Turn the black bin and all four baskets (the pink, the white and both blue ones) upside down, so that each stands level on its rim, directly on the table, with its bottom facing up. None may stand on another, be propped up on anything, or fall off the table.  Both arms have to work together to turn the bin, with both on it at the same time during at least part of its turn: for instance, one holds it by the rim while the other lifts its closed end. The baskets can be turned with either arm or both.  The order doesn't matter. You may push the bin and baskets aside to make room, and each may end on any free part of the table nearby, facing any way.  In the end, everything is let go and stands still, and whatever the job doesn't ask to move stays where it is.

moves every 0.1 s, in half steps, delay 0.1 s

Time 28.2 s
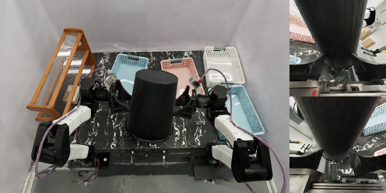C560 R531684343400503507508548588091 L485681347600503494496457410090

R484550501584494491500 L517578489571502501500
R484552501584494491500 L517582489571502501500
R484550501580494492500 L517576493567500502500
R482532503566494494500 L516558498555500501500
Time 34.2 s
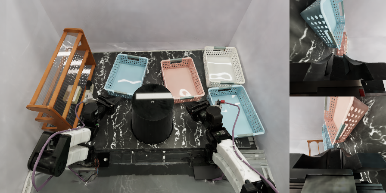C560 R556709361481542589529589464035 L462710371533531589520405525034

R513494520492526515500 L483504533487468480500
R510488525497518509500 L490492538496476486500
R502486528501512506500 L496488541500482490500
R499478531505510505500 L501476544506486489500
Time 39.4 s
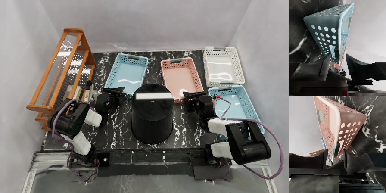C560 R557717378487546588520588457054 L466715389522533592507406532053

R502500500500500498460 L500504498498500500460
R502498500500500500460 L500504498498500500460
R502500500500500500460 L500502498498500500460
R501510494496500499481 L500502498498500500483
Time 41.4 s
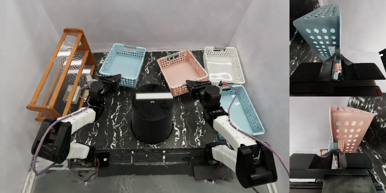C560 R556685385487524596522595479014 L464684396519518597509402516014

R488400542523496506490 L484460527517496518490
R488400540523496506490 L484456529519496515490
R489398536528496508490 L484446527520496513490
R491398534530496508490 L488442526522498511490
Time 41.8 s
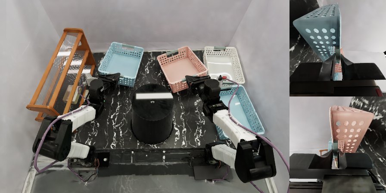C560 R555683389487528595526594476014 L462686398517520597517403517014

R491400532530496509490 L488442524522498509490
R491400532530496509490 L490444524522498509490
R491396532530496509490 L490444524521498507490
R491396532530496511490 L491444522521498507490
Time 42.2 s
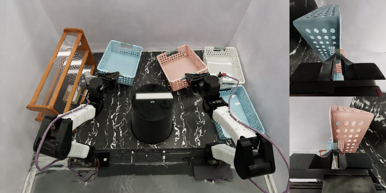C560 R555682391486530595527593475014 L461686399516520597519403516014

R492400528530498511490 L493442519521498505490
R492406524530498513490 L493442517521498505490
R493410519530498513490 L495442517521498503490
R493408519532498513490 L495444517521498503490
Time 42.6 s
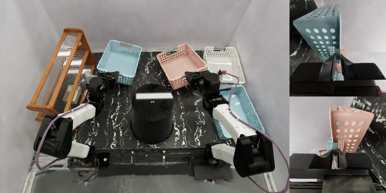C560 R555681392486530594528592474014 L461685400515519597521404516014

R493408519532498513490 L494444515520500501490
R493406519532498513490 L496448515520500501490
R493410519532498513490 L497458509516500499490
R495418517530498511490 L501470504512500500490
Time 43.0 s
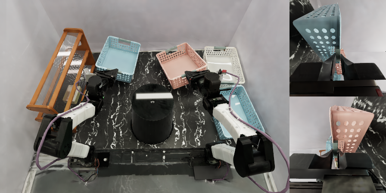C560 R554677393485527595527594478014 L460680402514513598522403510014

R496434513526500510490 L504484501506502499490
R497448509521500507490 L504494499
R497460507517500505490
R499470504515500504490
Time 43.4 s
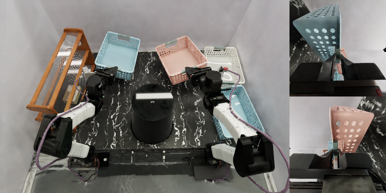C560 R554672395484520597524596484014 L460678402514510598522403507014

R498478502510500502490
R500486502506500501490
R500498500
hold
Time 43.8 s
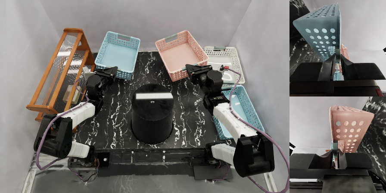C560 R554669395484515598523597489014 L460678402514510598522403507014

R500506498
R500506498
R500506498
R500506498
R500506498
R500506498
R500506498
R500506498
R500506498505494453490 L500502500505504546490
R500506498512488407490 L500502500512506591490
R500504498519482365490 L500502498517510633490
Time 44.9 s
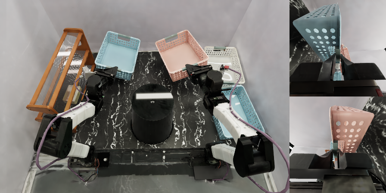C560 R554670395484516597542590492014 L460679403514511598541409504014

R500496500524478344490 L496498499523510656490
R504496499527478334490 L495498495524510668490
R510500500528480328490 L489498494525510674490
R514506502527482326490 L483496495526508676490
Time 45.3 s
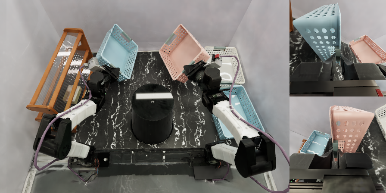C560 R552669395481515597587548509014 L463680403517511598587451491014

R519506503527484324490 L477494496528506678490
R519502505529484321490 L475492498528506678490
R519500507529484321490 L476492500528506680490
R520500509529484321490 L476492502528506680490
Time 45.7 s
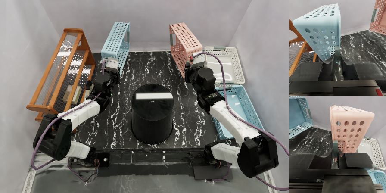C560 R552670394481515597593471523014 L462680402516511598594529481014

R520498509531484321490 L478494503528506680490
R519516531522490357490 L478508512521502645490
R518540552513496393490 L474522516511498608490
R515562571506500424490 L471538519504492578490
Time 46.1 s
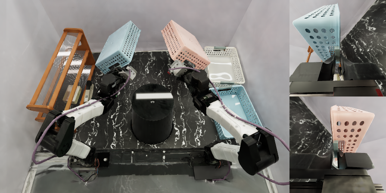C560 R552672399483517597546414524014 L461682404514512598547586482014

R509576569503500439490 L471550519497490561490
R510570565504500449490 L473550518496490553490
R507556558507500456490 L470546517497490545490
R500556553510498458490 L469544519497488543490
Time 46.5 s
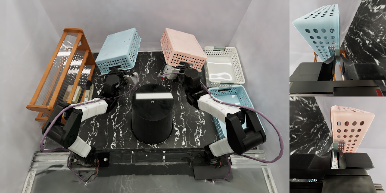C560 R552686408486524596523407527014 L459690407510519598525594479014

R500558551510498460490 L465542520497486543490
R502558548510498460490 L465540520498486541490
R504562540505500465490 L465546520494488537490
R507564533500500472490 L469548519493490533490
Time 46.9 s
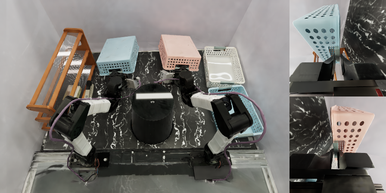C560 R551700414487529595506405530014 L457700409504526597508596474014

R508548525499502478490 L472538517494490525490
R511550517494502487490 L477550508489490518490
R509554509491502491490 L480564499483492511490
R509540507493504495490 L481554497487492508490
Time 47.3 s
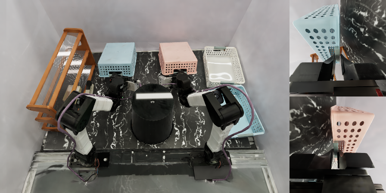C560 R551708415488534593499406534014 L456708411502532595501595468014

R508556501487504496490 L480570489481492507490
R509578493479502495490 L481576485479492505490
R510582488477502496490 L481578481476492504490
R509596482469502495490 L480594477468494505490
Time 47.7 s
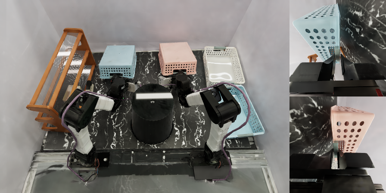C560 R550710416488532594500405533014 L456710411501532595501595468014

R512606476461504494490 L479606471462494504490
R514614473457504495490 L479614467456494505490
R513620470452504493490 L478620461454494505490
R515626465450502494490 L477624457450494506490
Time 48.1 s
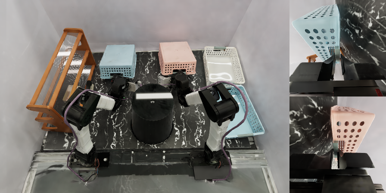C560 R550711418488534593500406534014 L456712412500534594501594466014

R516630461448502494490 L475626455448496506490
R518632459446502494490 L475630455446496506490
R518636457444502495490 L474632451446496506490
R519640454442502493490 L476634449444496507490
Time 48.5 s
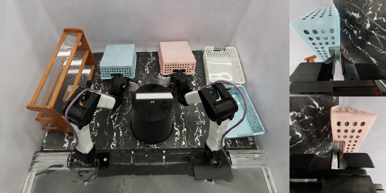C560 R550712418489536593501407536014 L456714413500537593502593463015

R519638452444502493490 L476628447448496506490
R518634449446500492490 L476620447450498506490
R518636447444500495490 L476618447450498506490
R518634447446500494490 L476616449452498505490
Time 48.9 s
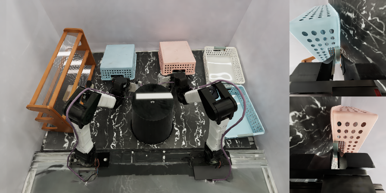C560 R550714419489539592500408539015 L456717413499541591501591459016

R516632447446500494490 L476612449454496505490
R516628447448500494490 L476610449456496505490
R516626447450502494490 L476606449456496505490
R516624447450500494490 L476604449458498505490
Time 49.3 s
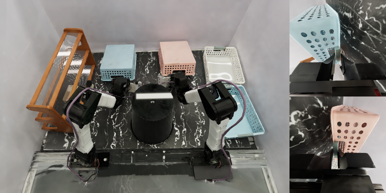C560 R550715419489541591500409541015 L456718412499543590502590457016

R516622449451500496490 L476602451458498505490
R516616449452500493490 L478596451460498506490
R515592453461500494490 L479580455467498507490
R512566462470500492490 L484558460473498508490
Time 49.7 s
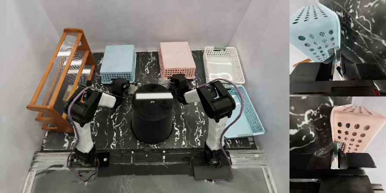C560 R551724416489550586501414551017 L455725410499551586503586449017

R509544468479500493490 L487542466479500509490
R508534474483500493490 L490528475485500508490
R507524481487500492490 L494516485491500506490
R504512489493498493490 L497502494
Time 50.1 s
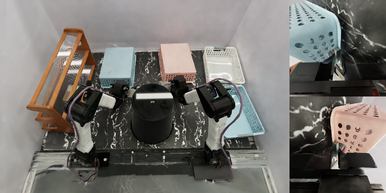C560 R552730412490558581500419559018 L453731406497559581501581441018

L500494502
R498494502 L501490504
R499492504 L501490504
R499492504 L501490504
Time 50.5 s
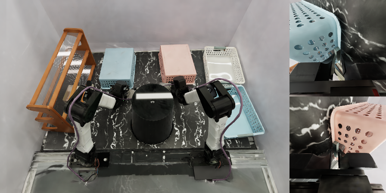C560 R552731412490560579499420560018 L453732405497560580501580440018

R499492504 L501490504
R498492502 L501492504
R499492504 L501492504
R499492504 L501492504
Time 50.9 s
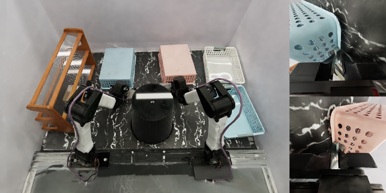C560 R552731412490560579498420560018 L453732405497560580501580440018

R501492504 L501492504
R501492504 L501492504
R501492504504502501514 L501492504504500501514
R501492504504502501509 L501492504504500501509
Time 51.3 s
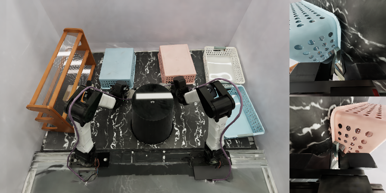C560 R552731412490560580498420560022 L453731406497559580501581441023

R501492504504502501509 L501492504504500501508
hold
hold
hold
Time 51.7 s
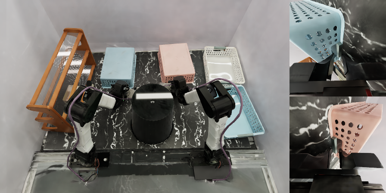C560 R552730412490559580498419559027 L453731406497559581501581441026

hold
R501494482 L503496491
R505490465 L501494484
R508476446 L500492476
R505462441 L502490471
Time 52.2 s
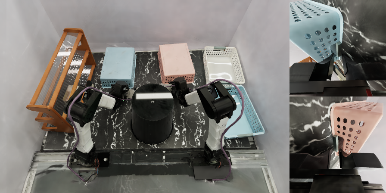C560 R554730406490560579498420560026 L452731404497559581500581441026

R502444447 L503482469
R500426460 L503474469
R512406474507506509500 L501468469
R525400476506512515500 L502462473505496495500
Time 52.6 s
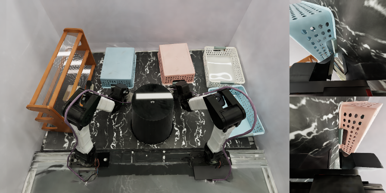C560 R555722398489561579499421561026 L452730398497561579497579439026

R524424484504512514500 L502466486507496495500
R536440482500516524500 L502464488507494495500
R553458479495522533500 L500462488507494495500
R567458475493526544500 L499456484505494495500
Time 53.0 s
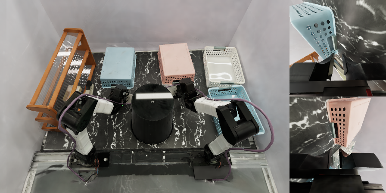C560 R561713394491561579513422561026 L453727395497561579497579439026

R565446474498528549500 L499450484507494493500
R554446471498526553500 L500442486507494493500
R550454468496524553500 L500440486505494495500
R544462461495524556500 L500436486503494495500
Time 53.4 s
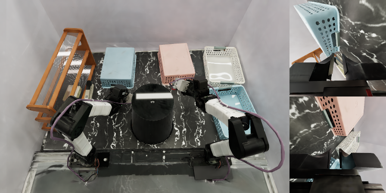C560 R572706389490559580541429558026 L453720392498560580497580440026

R542462457495524556500 L500434488503494495500
R535466452496524553500 L501426494505494495500
R532466448496524553500 L504418501507494495500
R527476443496526553500 L507412507509494493500
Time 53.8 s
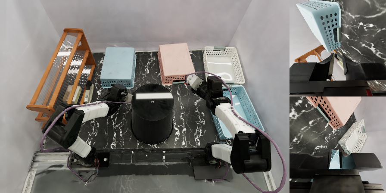C560 R580701381488558581565443550026 L452713389497562579496579438026

R525482441494526552500 L507410509509494493500
R523492440494528552500 L506430509509494493500
R521498438494528550500 L506448509507496495500
R520504436496530549500 L506464509507496495500
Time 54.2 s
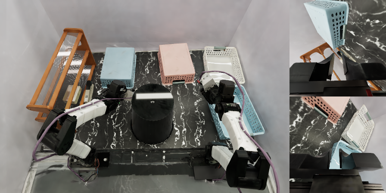C560 R586701371489558581584462538026 L452707388497562578497578438026

R518506436496528549500 L506468511507496493500
R508500458498518537500 L509464517511496492500
R505498465497516533500 L511462519513496492500
R501498469498514529500 L511462517513496492500
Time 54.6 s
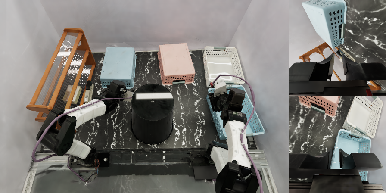C560 R590702363490559580594479526026 L452706388496562579497579438026

R507500467498516529500 L506472513509496493500
R504498477499512522500 L503482508507498495500
R499492482503508518500 L501490506
R498492488502506516500 L500498502
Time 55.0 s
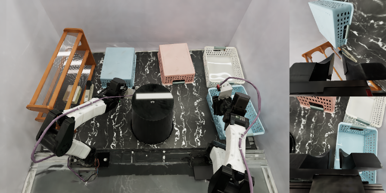C560 R591703358492559580598489519026 L453703390497559581500581441026

R500494486502506516500 L500500502
R502494488502506514500
R500492490504506512500
R500490490504506512500 L498504500
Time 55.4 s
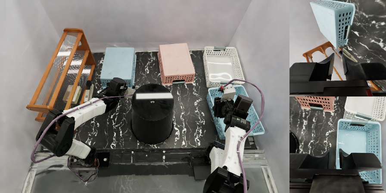C560 R592704355492560580599496513026 L453703390497558581500581442026

R500490490504506512500 L498504498
R501488496505502507500 L500504498
R498488502505500505500 L500506498
R497488507507496503500 L500506498
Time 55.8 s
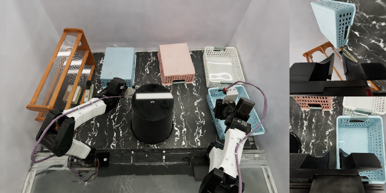C560 R592705353493560579600500509026 L453703390497558581501581442026

R499486508506496501500 L498504498
R499486508506496499500 L500504498
R501486508506496499500 L500504498
R501486508506496499500 L500504498
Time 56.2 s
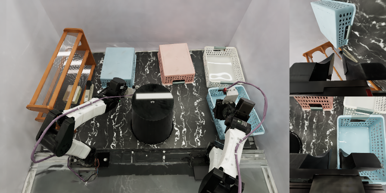C560 R592705353492560579600501509026 L453703390497558581501581442026

R503486508506498499500 L500504498
R503488508506498497500 L500504498
R503488508 L500504498
R503488508 L500504498
